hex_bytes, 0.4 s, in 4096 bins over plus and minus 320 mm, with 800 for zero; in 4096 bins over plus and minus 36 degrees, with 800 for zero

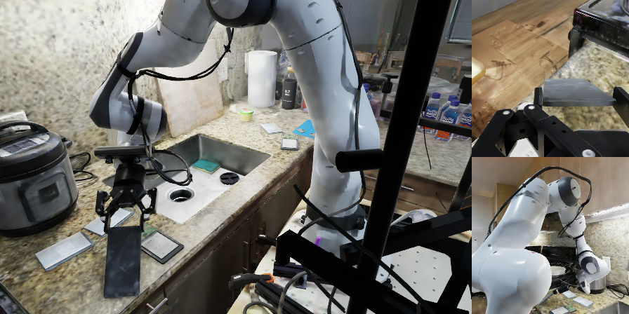R -254 480 549, 9 47 -88, -99 0 -10, 75. Camera 577, 0 47 88, 100 0 0

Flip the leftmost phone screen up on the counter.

78985A7FB9524EC6F051C
